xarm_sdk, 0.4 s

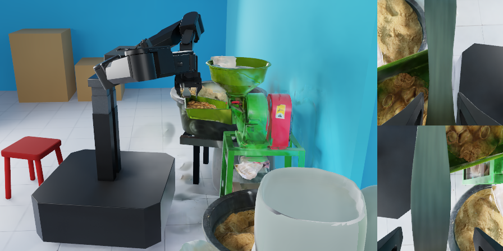R 308 -156 731, -4 39 -92, 99 13 2, 65. L 282 -10 723, 8 -63 -77, -99 -13 0, 32. Camera 488 -1762 1181, -10 93 -34, 99 11 0
right.set_servo_cartesian([308.0, -155.7, 731.5, 178.9, -23.0, 98.0])
right.set_gripper_position(548)
left.set_servo_cartesian([281.6, -10.0, 723.4, 179.9, -39.7, -82.3])
left.set_gripper_position(269)

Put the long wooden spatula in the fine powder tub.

right.set_servo_cartesian([302.2, -152.3, 722.6, 179.9, -23.0, 98.3])
right.set_gripper_position(531)
left.set_servo_cartesian([281.5, -10.0, 723.4, 179.9, -39.7, -82.3])
left.set_gripper_position(0)
